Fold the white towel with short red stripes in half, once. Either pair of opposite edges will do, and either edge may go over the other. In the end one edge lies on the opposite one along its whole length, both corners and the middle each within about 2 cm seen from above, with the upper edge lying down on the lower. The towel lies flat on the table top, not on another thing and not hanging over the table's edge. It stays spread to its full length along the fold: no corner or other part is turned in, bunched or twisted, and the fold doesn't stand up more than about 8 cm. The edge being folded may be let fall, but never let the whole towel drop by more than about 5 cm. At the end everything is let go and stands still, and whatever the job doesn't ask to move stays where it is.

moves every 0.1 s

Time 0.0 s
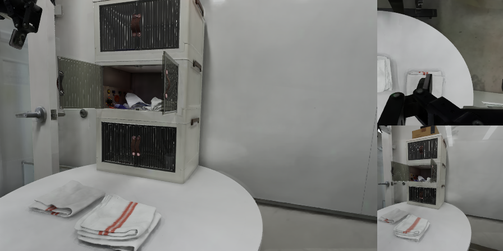C506 R394471356475596489404477518088e407385245

R498514506501500496493
R496527512502500492493
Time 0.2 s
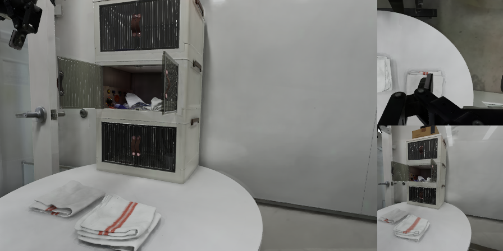C506 R394472357476596489404478518083e406385246

R494540518503499488495
R494536516503500489500
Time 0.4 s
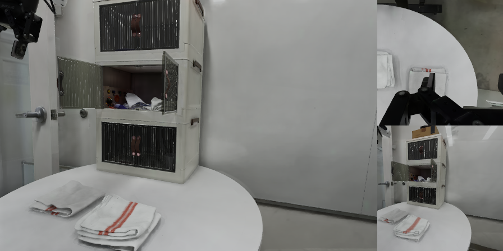C506 R393478359481598490403482517081e406385248

R494538517503500488494
R495538519504500487494
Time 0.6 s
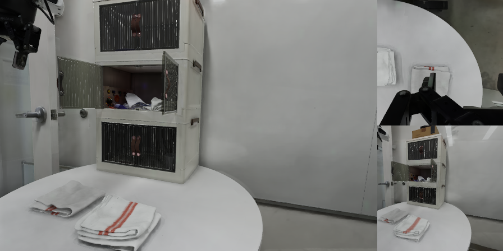C506 R392483361486599491402487516077e405385251

R495541521504500486500
R495533516503501489500
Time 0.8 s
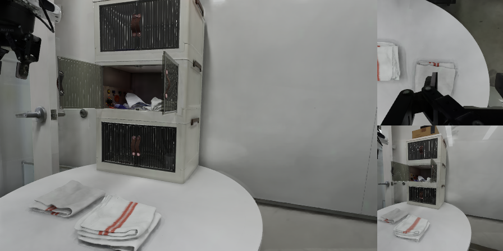C506 R391489364492599493401493516075e405385254

R494535517503501489494
R495537519504501488494
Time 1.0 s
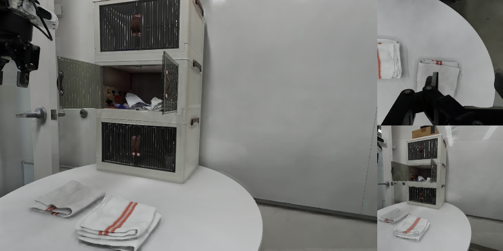C506 R390494366497600494401498516071e404385258

R494541521505500486495
R494535517504500489500
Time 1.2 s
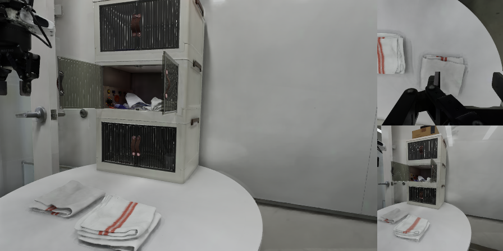C506 R390498368502600496401503515068e404385261

R493536518504500489494
R493537520504501488494
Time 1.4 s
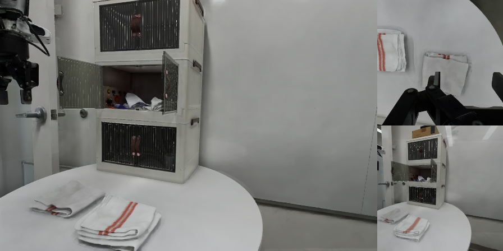C506 R389505370509600497402509515065e403386267

R493541523505501487494
R492533519504501490500
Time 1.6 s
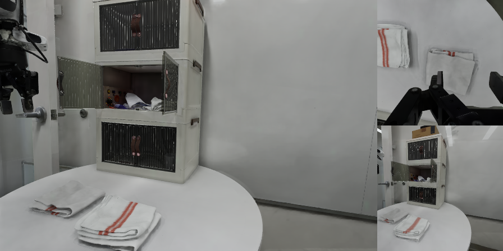C506 R389511372515599499402515515062e403387272

R491534521504500490493
R491535524504500489493
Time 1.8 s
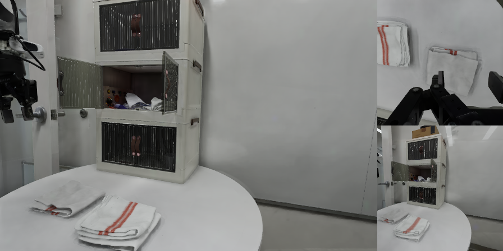C506 R388515373519598500403519515060e403388275

R491539527505500488500
R490533523504501491500
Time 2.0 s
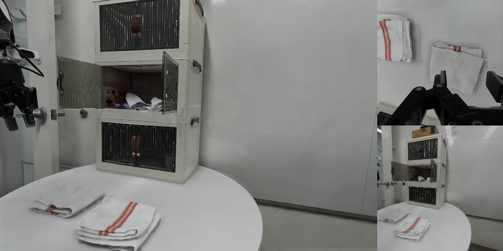C506 R387522376527596503405526515055e402390282

R489536524504501491494
R491537526505501490494
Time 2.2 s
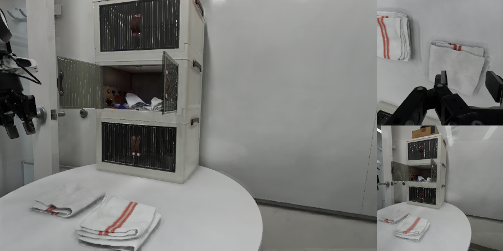C506 R386527379531595504406530515051e401393288

R491541529505500488500
R492534525504500490500
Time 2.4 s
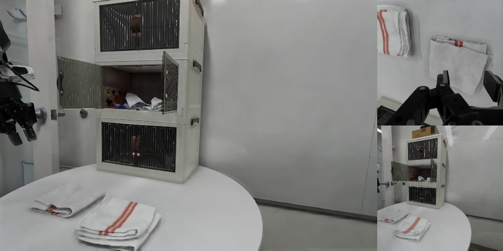C506 R385532381536593506407535515049e400396294

R493536525504501490494
R494537526504501488494
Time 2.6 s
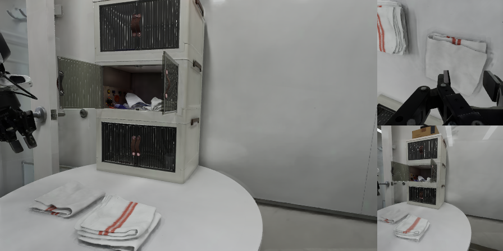C506 R383538384539592508409538515045e398399299

R495539528505501486495
R496533524504501488500
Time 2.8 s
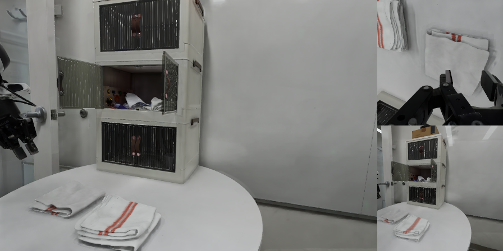C506 R382543386544589509411543516043e396403304

R496535524504501487494
R497536526505501486494
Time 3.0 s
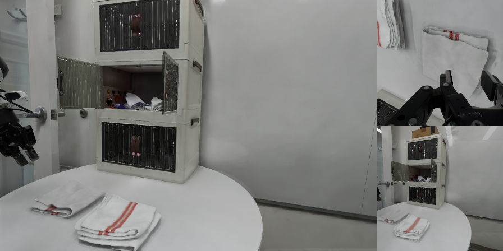C506 R381549388549587510413547516040e393408309

R497537528505500485494
R496531524504500488500
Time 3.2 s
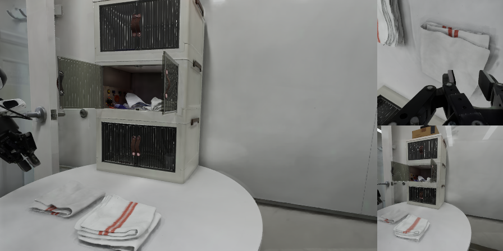C506 R381554391554583512416552516037e389413313

R496529523504500489493
R498524522504501490493
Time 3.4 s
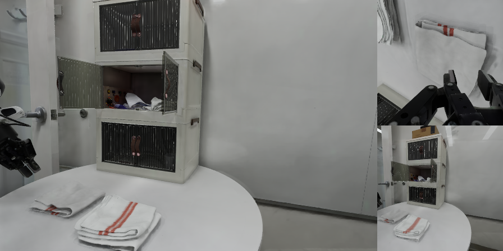C506 R379559393557581513418555517032e386418316

R499520521505501490500
R499517519504500491500
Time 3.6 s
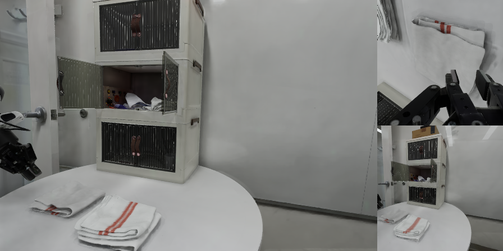C506 R379563395560579513420558517030e384422318

R499513517504500492500
R500510515504500493500
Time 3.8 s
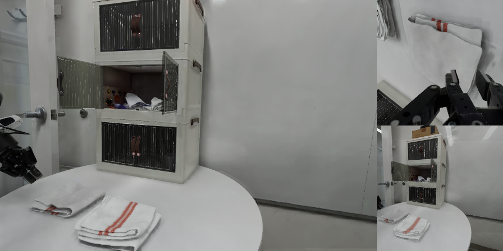C506 R379565396562577514421559518030e382425320

R501507513504500493500
R501506512503500494500
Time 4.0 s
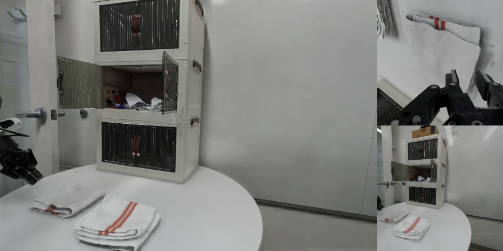C506 R378567397563576515423561518030e381427321

R501506511503500494500
R501505511503501494500
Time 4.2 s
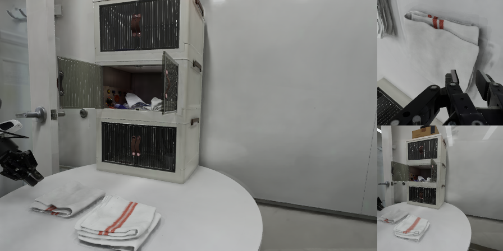C506 R378568398564575515423562518030e380429321

R501504510503501494500
R501501509503500495500
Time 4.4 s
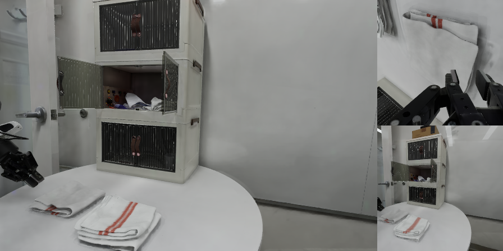C506 R378569398565574515424563518030e379430322

R501499508503500496500
R502497507503500497500
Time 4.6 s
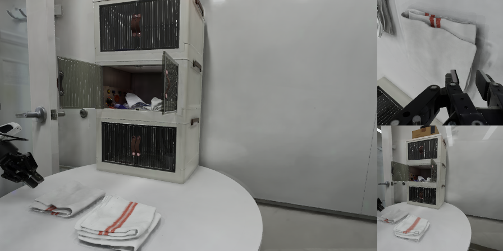C506 R378570398565574515424563518030e379431322

R503496506503500497500
R503495505502500497500
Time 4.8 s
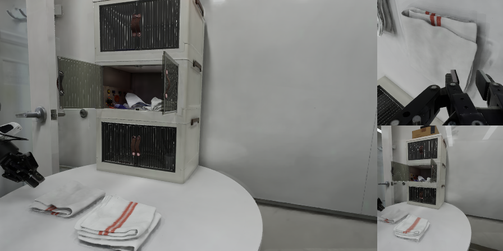C506 R378570399566574516425563519030e379431322

R502497504502500497500
R500498502
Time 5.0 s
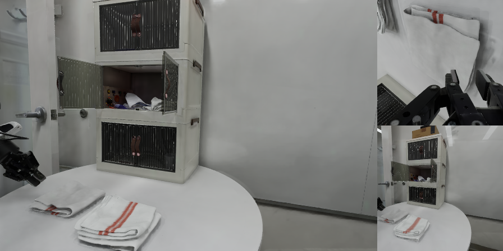C506 R378569400567572517426564520030e378431322

hold
hold
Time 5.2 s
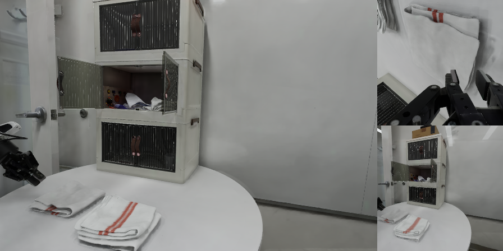C506 R378569400568572517426565520030e378432322

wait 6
R504509504
R508517508
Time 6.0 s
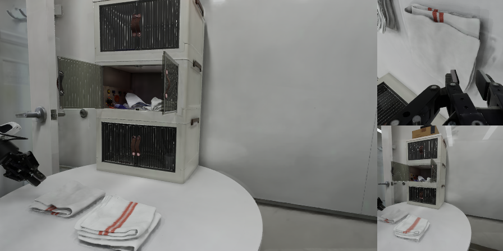C506 R379569400568571517427565520030e378432322

R510522511
R509525512
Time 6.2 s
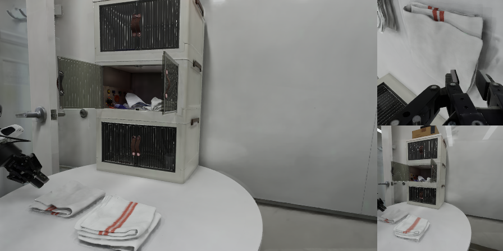C506 R381571401569570517428566520030e377434323

R507523511
R503518510500499503500
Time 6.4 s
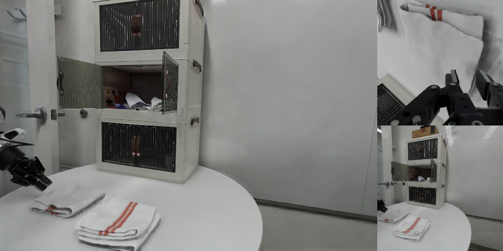C506 R382574402570570517428567520030e377437324

R502515508500499503500
R502513507500499503500
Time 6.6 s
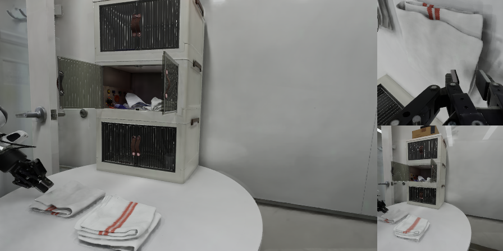C506 R383576403570570517428567520030e377439325

R502513505500499503500
R503513505500499504500
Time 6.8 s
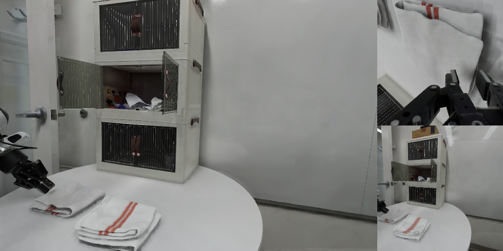C506 R383577403570570517428567520030e377439325

R503514504500499504500
R503512504500499504500
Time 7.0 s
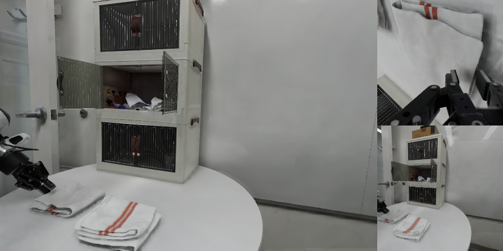C506 R384578404569570517428567520030e377440325

R501510504500499503500
R499507503500500503500
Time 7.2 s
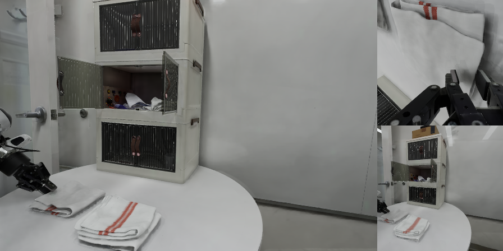C506 R385579404569570517428566520030e378441326

R498506503500500503500
R498505502500500503500
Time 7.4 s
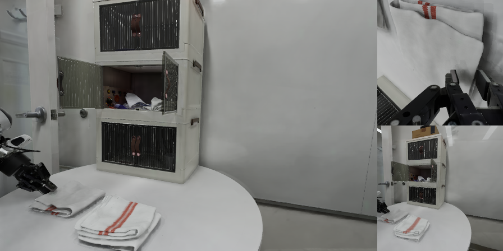C506 R385579404569570517428566520030e378441326

R498505502500500503500
R498504501
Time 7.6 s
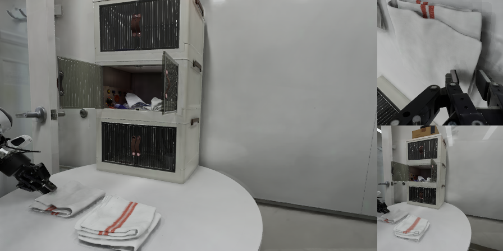C506 R384580404569571517427566520030e378441326

R499503500
hold
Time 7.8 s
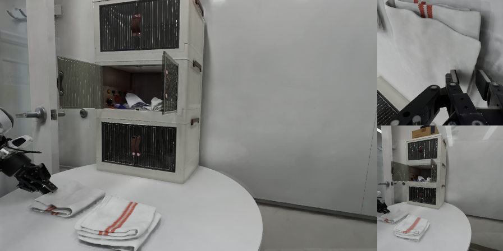C506 R384580405568571517427565520030e378441326

hold
hold
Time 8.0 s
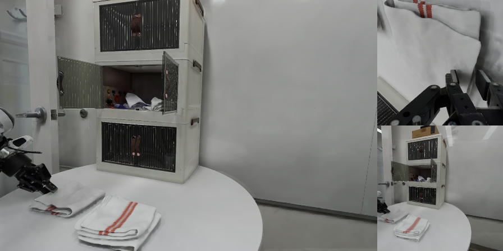C506 R384580405568572518426565520030e378441326

hold
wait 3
R499500499499500500470
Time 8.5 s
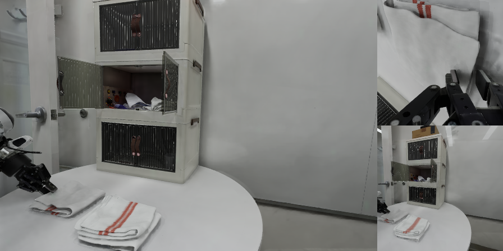C506 R384580405567572518426564520028e378441326

R500500499499500500470
R501500499499500500474
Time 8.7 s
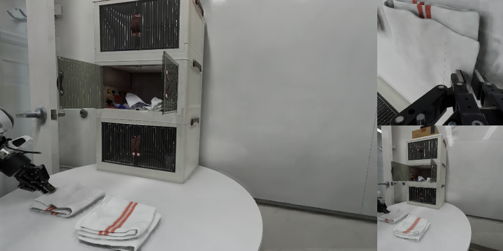C506 R384581405567572518426564520013e378441326

R501500499499500500483
R501500499499500500490
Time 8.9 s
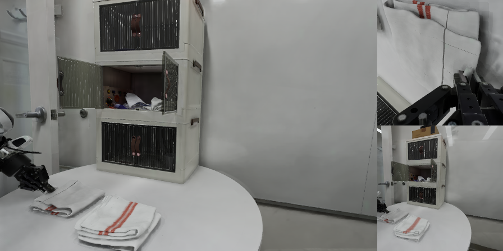C506 R384581405567572518426564520010e378441326

R501499499499500500490
R501499499499500500490
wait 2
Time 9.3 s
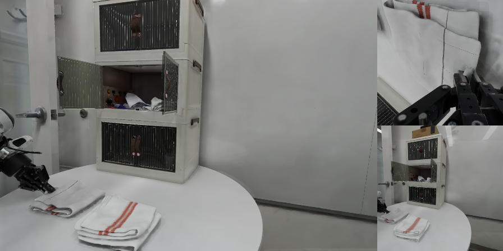C506 R384581405567572517426564520010e379441326

hold
hold
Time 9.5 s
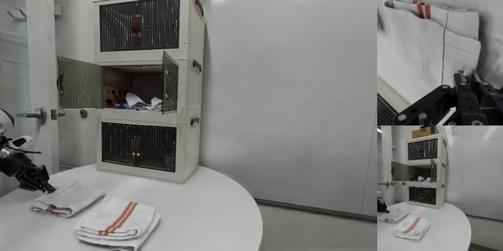C506 R384581405567572517426564520010e379441326

hold
hold
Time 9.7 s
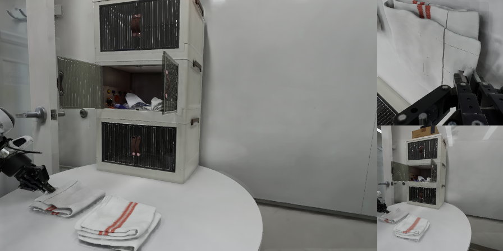C506 R384581405567572517426564519010e379441326

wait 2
R493477501
R487455503
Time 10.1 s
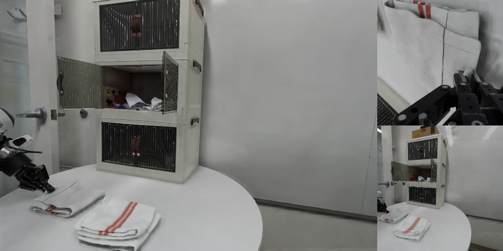C506 R384579405567572517426564519010e379440326

R480436506
R475424506
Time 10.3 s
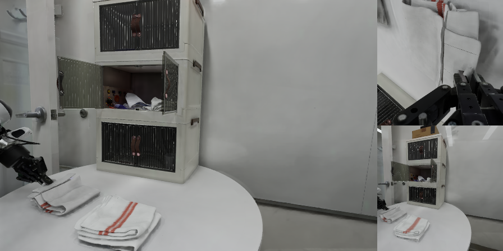C506 R381574406567573516426564519010e379438325

R476429503
R478439500
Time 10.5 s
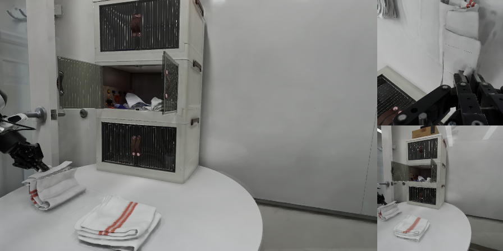C506 R376561409566573516425563520010e379431322

R485454497
R490465496
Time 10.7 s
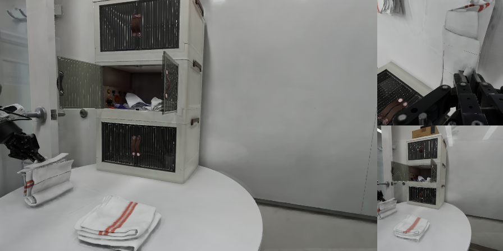C506 R373554409566573517425563519010e379428320

R496478496
R500487496
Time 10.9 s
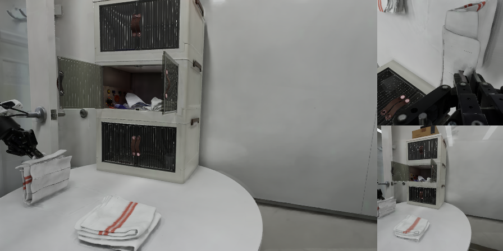C506 R372551409566573516425563519010e379426319

R502492496
R502495496
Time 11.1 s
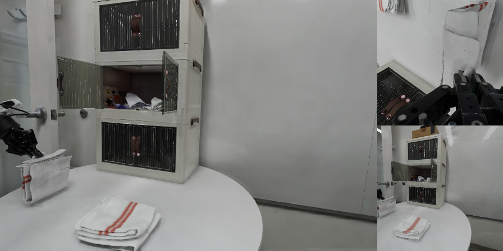C506 R372551409566573516425563519010e379426319

R502494496
R501494497
